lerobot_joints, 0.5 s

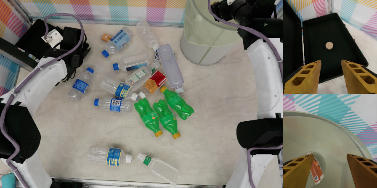R joints 2 135 139 -31 0 -33, 664 -276 270, 89 4 -45, 28 -83 48, 78. L joints -9 123 95 -32 -39 -44, 522 332 90, 47 56 -68, 73 -68 -5, 46. Camera 157 -6 753, 30 1 -95, 5 -100 0
{"right_j1.pos": 2.5, "right_j2.pos": 134.7, "right_j3.pos": 139.2, "right_j4.pos": -31.1, "right_j5.pos": -0.4, "right_j6.pos": -33.0, "right_grip.pos": 83, "left_j1.pos": -8.6, "left_j2.pos": 123.2, "left_j3.pos": 94.8, "left_j4.pos": -31.6, "left_j5.pos": -38.8, "left_j6.pos": -44.2, "left_grip.pos": 49}

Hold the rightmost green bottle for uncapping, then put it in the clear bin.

{"right_j1.pos": 4.2, "right_j2.pos": 122.0, "right_j3.pos": 132.6, "right_j4.pos": -26.9, "right_j5.pos": -0.6, "right_j6.pos": -29.9, "right_grip.pos": 84, "left_j1.pos": -10.8, "left_j2.pos": 113.2, "left_j3.pos": 87.2, "left_j4.pos": -26.0, "left_j5.pos": -26.9, "left_j6.pos": -34.8, "left_grip.pos": 56}
